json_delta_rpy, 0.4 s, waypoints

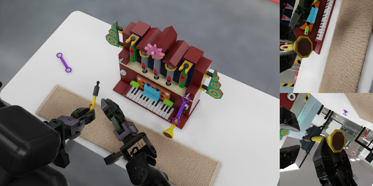R 410 59 178, 44 89 11, -52 15 84, 32. L 358 96 149, 85 -1 -53, -14 96 -24, 15. Camera 5 -327 1204, 42 25 -87, 51 -86 0

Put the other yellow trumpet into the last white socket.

{"right": {"grip": 0.34}, "left": {"position": {"x": 0.1, "y": -16.7, "z": 2.9}, "rotation": {"roll": -2.6, "pitch": -1.7, "yaw": 4.4}, "grip": 0.00}}
